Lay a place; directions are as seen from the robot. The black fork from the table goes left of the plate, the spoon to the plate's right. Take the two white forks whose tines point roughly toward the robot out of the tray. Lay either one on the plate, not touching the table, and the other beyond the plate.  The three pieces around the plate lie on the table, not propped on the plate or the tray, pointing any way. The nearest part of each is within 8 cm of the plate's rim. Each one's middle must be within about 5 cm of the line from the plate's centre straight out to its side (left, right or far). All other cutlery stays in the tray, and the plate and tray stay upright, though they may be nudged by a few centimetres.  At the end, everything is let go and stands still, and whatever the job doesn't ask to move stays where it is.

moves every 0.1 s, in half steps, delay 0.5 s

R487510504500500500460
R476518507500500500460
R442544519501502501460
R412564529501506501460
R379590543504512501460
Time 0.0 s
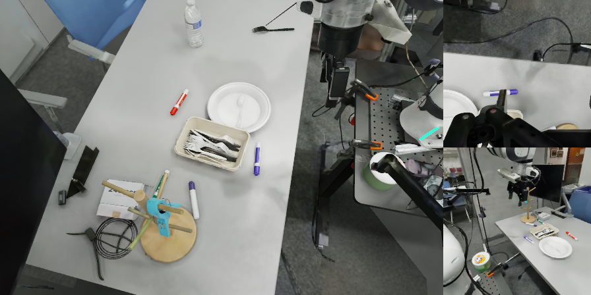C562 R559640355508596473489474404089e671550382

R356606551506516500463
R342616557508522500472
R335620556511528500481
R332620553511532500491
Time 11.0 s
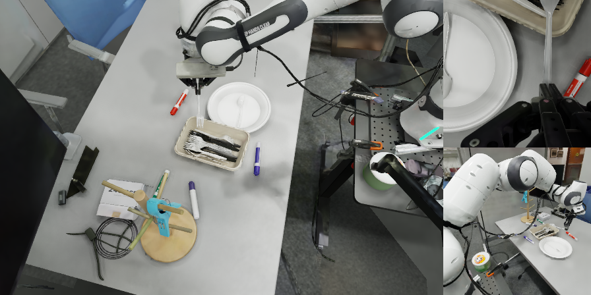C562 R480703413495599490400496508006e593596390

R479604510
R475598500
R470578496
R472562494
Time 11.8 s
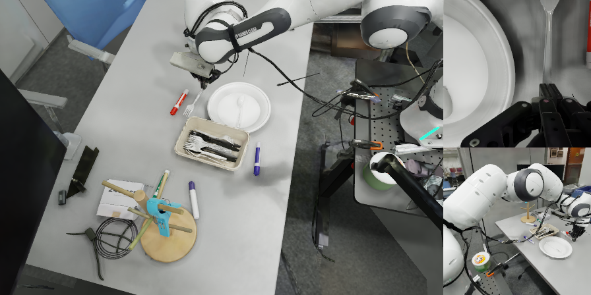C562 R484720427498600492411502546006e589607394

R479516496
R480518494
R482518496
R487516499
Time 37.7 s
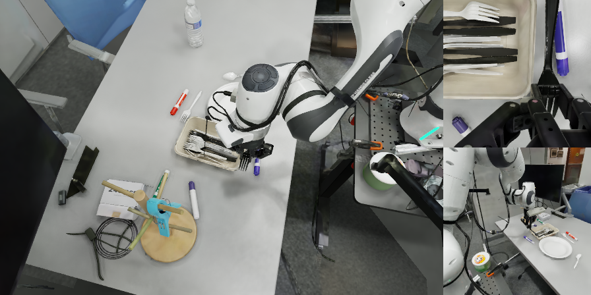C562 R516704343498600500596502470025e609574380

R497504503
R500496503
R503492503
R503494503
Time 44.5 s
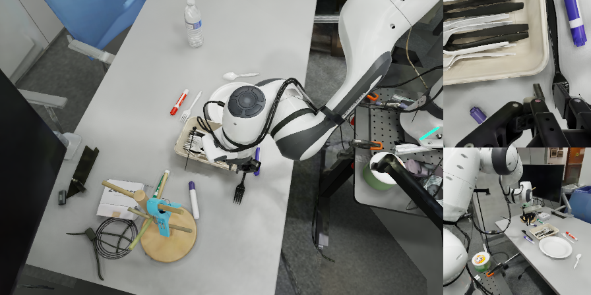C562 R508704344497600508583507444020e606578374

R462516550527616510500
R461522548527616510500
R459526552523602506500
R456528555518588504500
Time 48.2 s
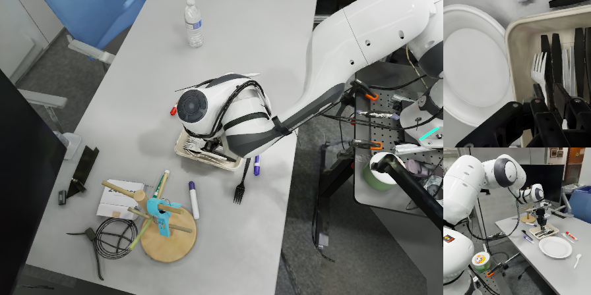C562 R500709371518592534457538418020e596595364

R499532510
R499546516
R497554517
R493556516
R490552513
R490544510
R490538507
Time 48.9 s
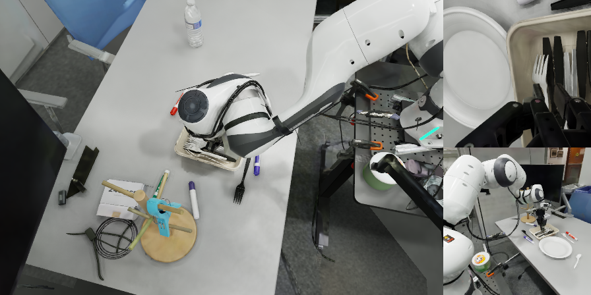C562 R502710372519592534457539418020e596595364

R492532506
R490528504
R492528506
R493528507
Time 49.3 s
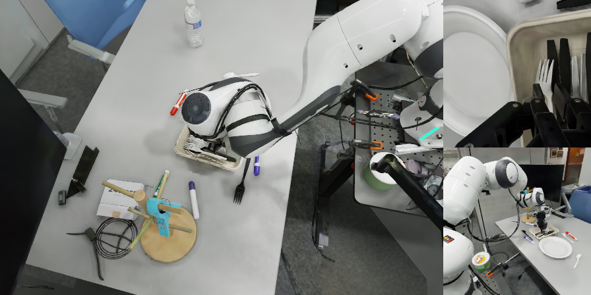C562 R503716375519592534457539418020e595597365

R492526506
R490522504
R489518503
R489516503
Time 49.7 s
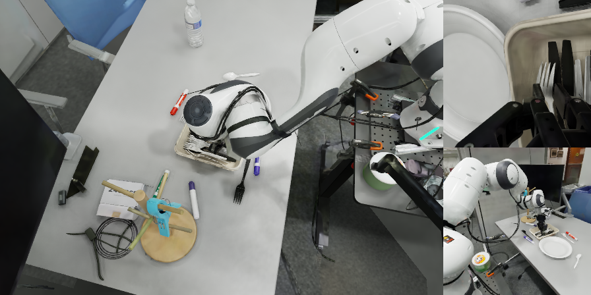C562 R503719375519592533457539418020e595598365

R486514503
R489512503
R490510504
R492504503
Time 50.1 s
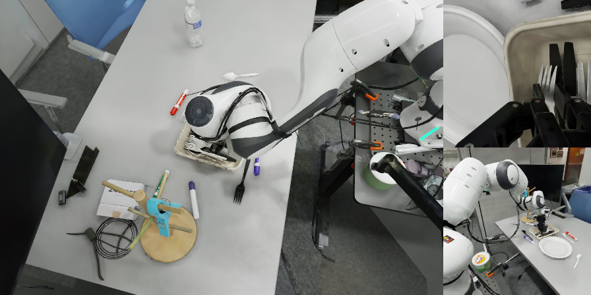C562 R504720376519592533458538418020e594598365

R492502503
R492502503
R493502501
R494502503
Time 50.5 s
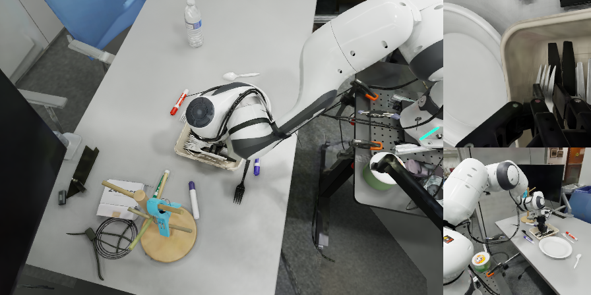C562 R503722376518593533458538418020e594599365

R499502504
R501502504
R501502504
R501502504
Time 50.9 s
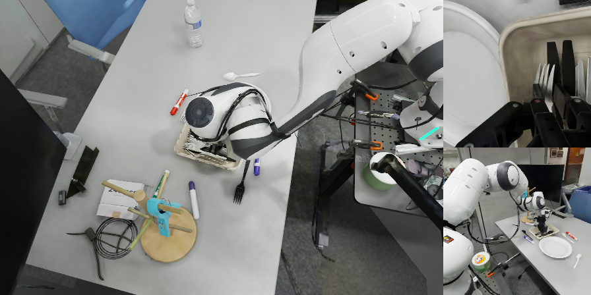C562 R502722375518593533457538418020e594599365

R501502504
R503502503
R503502503
R503502503
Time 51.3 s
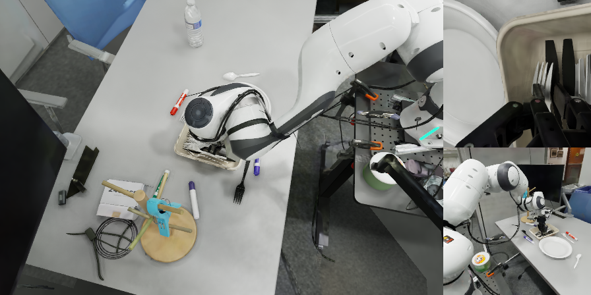C562 R502722375518593533457538418020e594599365

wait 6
R503500500
hold
R503500500499498499479
R503500500499498499479
R503500500499500499483
R501500499497500500492
R501500496497498500492
R501500496497498500492
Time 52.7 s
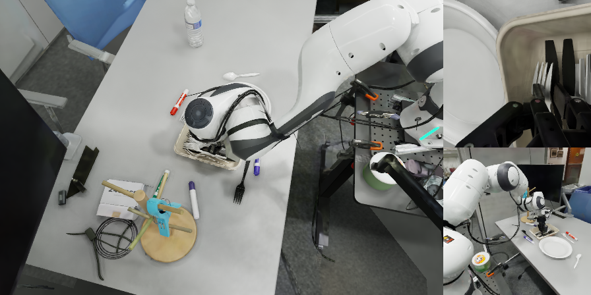C562 R502722376517592534457538418017e594600365

R501500496
R501500496
R501500496
R501500496
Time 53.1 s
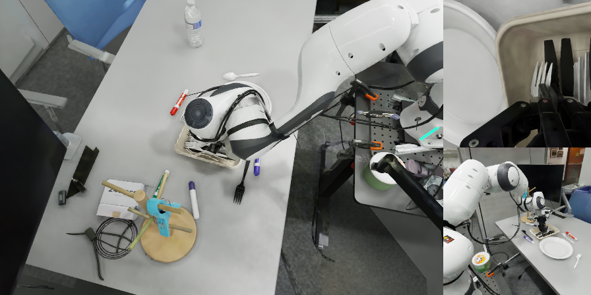C562 R502722377518592534457539418008e594600365

R501488496
R501474499
R503444500
R504412501
R504382501
R508360500
R514370500
R517392500
R520426500
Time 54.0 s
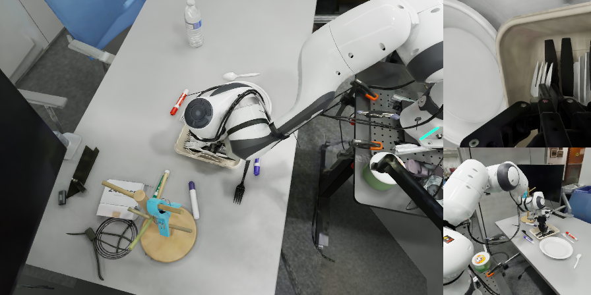C562 R501721377517592534458538418008e594598365

R518454501
R517468500
R514474500
R513472499
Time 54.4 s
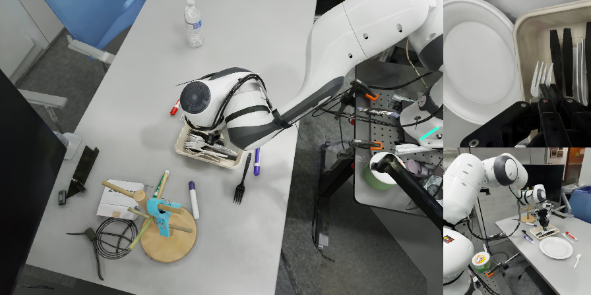C562 R500706377516593533457537418008e597593366

R510470499
R510470499
R507474499
R506484500
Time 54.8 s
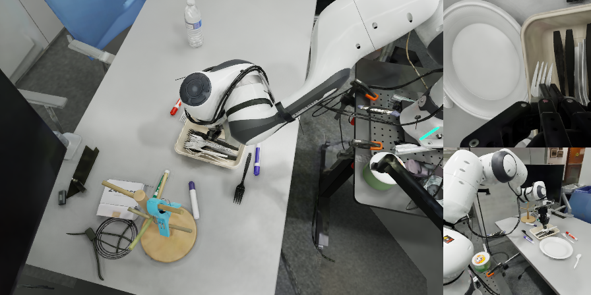C562 R501704377517593533457537418008e598590367

R504494501
R503504503
R500506503
R497506503
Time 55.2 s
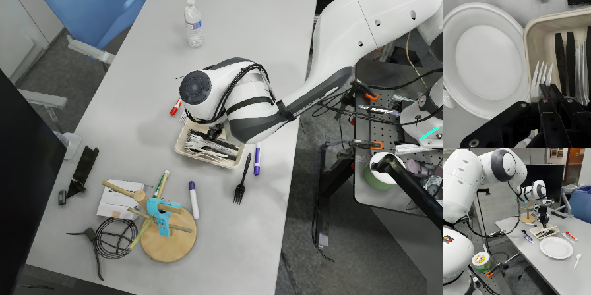C562 R502701376518593533458537417008e599589367

R494504500
R493502499
R493502499
R493502499
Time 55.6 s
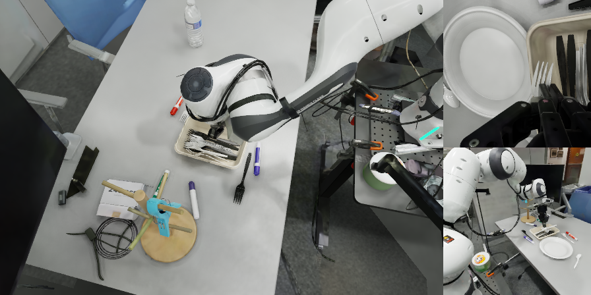C562 R503700377518593533458538417008e600587367

R493504499
R493504499
R503506511
R511510523
R538520552
R564528578
R592532603
R612530617
R611526607
R604522589
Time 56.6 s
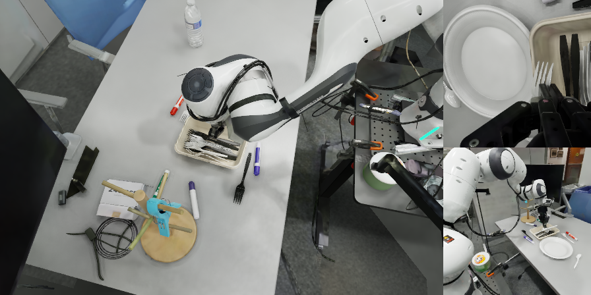C562 R503701379517592534458538418007e601586367

R577534551
R552548521
R531550500
R517550494
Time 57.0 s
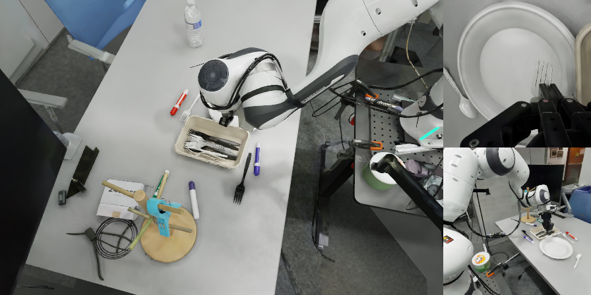C562 R514708397518592536458540419007e603582371

R507544493
R501542493
R500530494
R499520493
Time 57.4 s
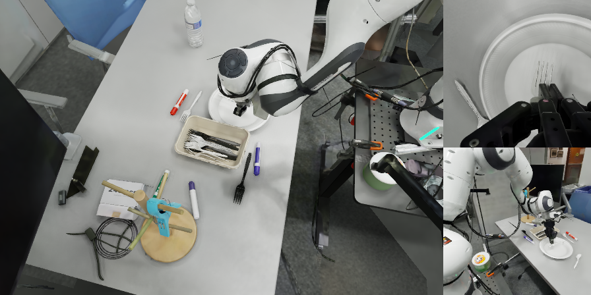C562 R523714404518592534458539418007e605579374

R499510493
R496504493
R496504493
R496504493
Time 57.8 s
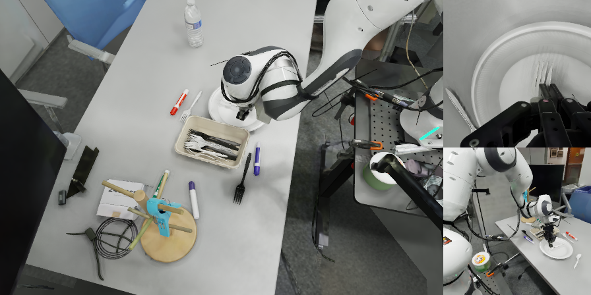C562 R524720404518592534459539417007e603581374

R496504493
R497502494
hold
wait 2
R499500501500502500516
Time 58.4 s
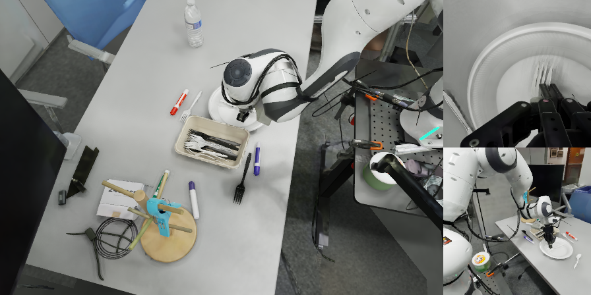C562 R524721404518592534459538417007e603581374

R500500500500502500516
R501500499500500500515
R501500499500500500507
hold
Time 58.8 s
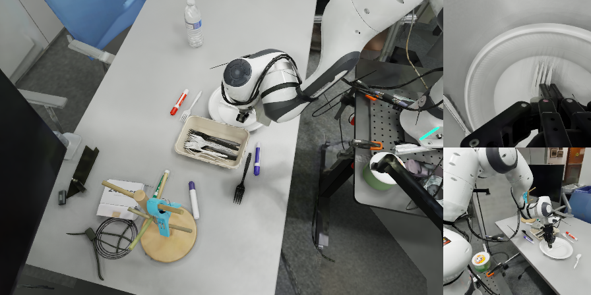C562 R524721403517593533458538417007e603582374

hold
hold
hold
hold
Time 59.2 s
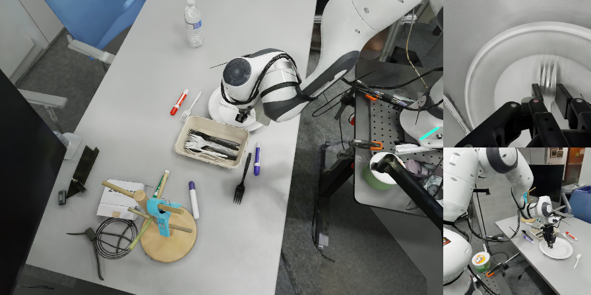C562 R524721403517593533458537418023e603582374

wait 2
R499488496
R497478492
R491446486500500500540
R489418480500500500540
R487382490480500509540
R486356503459500519540
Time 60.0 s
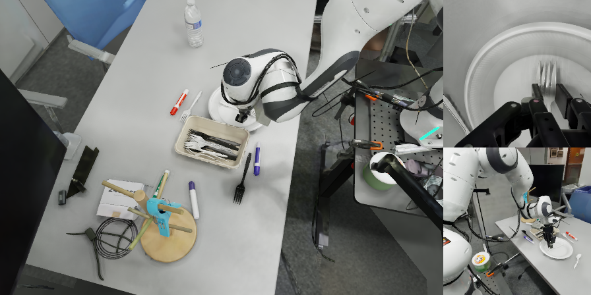C562 R524721403517593533458537418023e603581374

R493352516444500523540
R500358528439498527536
R509388525453496521528
R514422511470494516519
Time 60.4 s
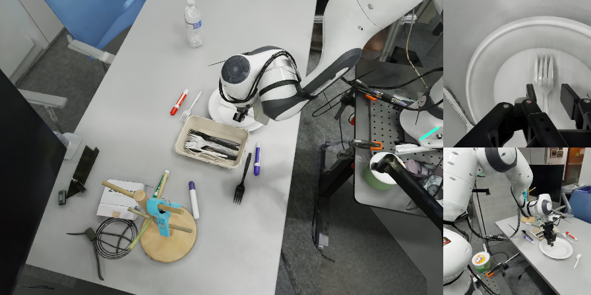C562 R520714402515593532456536417044e606578376

R516460490484492507510
R513488476492492503500
R511500475493494501500
R510502482494494500500
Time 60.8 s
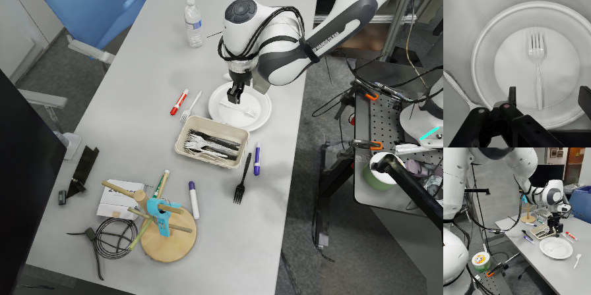C562 R516694406504600507451508413079e614569384

R510500490494496500500
R507498493496496501500
R507498496
R506496497
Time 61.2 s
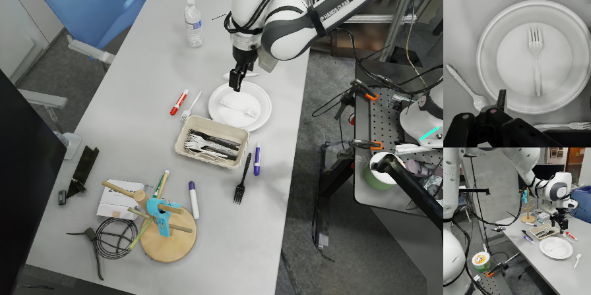C562 R517689407501600502452503412090e619565387

R504496499
R503496500
hold
hold
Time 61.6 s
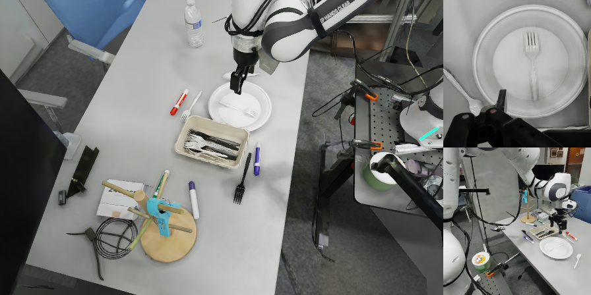C562 R517689405501600501453501412090e620565387

hold
hold
hold
hold
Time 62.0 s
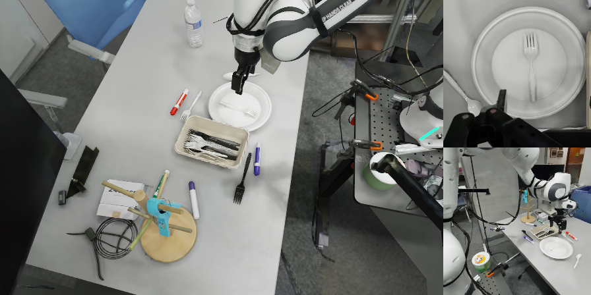C562 R518689405501600500454500411090e620564387

hold
hold
hold
hold
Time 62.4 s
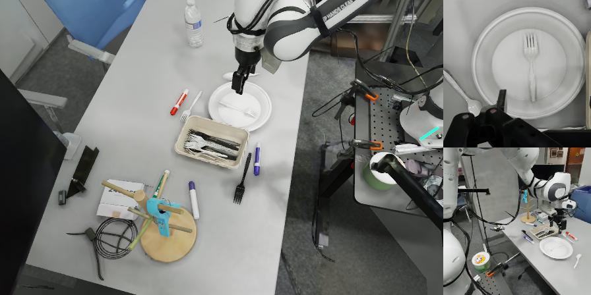C562 R518689405500600500454500411090e621564387

hold
hold
hold
hold
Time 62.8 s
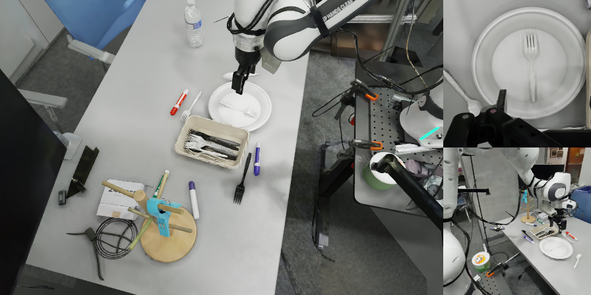C562 R518689405500600500454500411090e621564387

hold
hold
hold
hold
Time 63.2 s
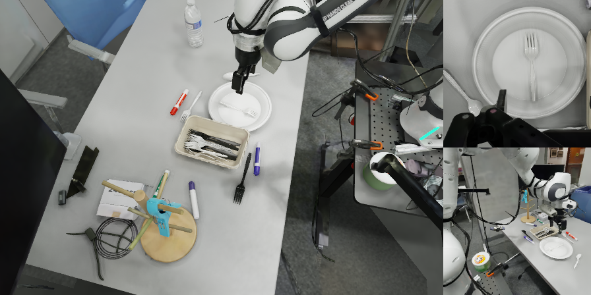C562 R518689405500600500454500411090e621564387

done
